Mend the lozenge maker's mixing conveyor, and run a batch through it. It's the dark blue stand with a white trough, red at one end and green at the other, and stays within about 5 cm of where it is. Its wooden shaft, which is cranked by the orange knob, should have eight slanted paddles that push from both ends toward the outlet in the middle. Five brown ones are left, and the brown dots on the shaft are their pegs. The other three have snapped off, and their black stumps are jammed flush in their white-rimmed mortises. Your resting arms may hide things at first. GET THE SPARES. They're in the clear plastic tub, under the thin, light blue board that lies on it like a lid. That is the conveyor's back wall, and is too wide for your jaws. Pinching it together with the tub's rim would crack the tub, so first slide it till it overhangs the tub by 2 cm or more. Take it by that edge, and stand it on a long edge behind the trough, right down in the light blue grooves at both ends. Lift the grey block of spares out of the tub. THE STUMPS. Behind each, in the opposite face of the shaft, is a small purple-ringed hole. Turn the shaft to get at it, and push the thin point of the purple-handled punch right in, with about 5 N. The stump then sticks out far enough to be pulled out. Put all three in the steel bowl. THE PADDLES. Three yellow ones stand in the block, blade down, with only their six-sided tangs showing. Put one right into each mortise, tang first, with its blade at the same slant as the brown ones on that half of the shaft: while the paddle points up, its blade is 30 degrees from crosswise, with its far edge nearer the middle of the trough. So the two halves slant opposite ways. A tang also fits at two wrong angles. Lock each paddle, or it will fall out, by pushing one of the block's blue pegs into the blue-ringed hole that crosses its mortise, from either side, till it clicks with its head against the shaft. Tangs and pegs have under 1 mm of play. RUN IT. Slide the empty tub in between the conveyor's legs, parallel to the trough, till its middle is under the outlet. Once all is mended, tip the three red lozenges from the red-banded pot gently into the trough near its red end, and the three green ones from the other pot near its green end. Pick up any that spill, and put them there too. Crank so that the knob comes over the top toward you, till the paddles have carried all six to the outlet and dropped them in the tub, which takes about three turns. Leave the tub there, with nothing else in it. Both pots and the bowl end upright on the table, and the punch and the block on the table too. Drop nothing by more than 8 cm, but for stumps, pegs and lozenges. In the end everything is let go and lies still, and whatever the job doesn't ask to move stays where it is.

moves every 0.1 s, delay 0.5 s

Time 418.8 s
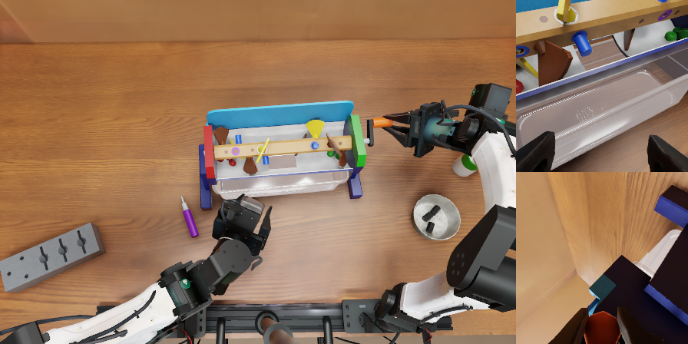C571 R567679340432555549506570429021 L498688296537539584591500459060

R504500474503500500490
R504505477504500500490
R504509480504500500490
R504512485504499501490
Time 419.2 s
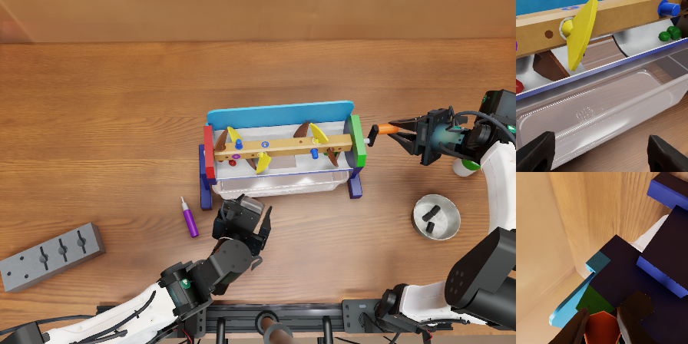C571 R568674333433556549506570429021 L498688296537539584591500459060

R504515488503499501490
R501522493
R500527497501498502490
R498529503499498502490
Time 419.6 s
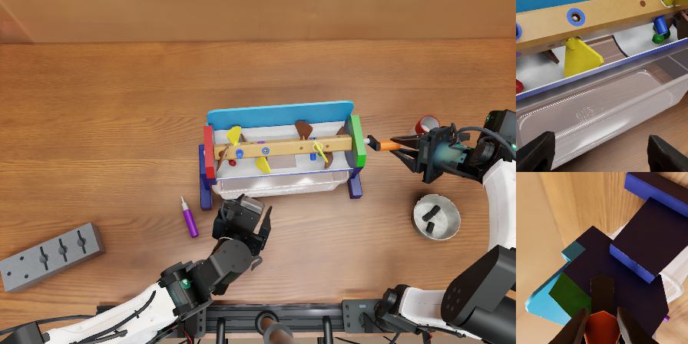C571 R569678325434556549506570429021 L498688296537539584591500459060

R498530508498498502490
R500523521500498501490
R503511532502499499490
R502504537503499499490
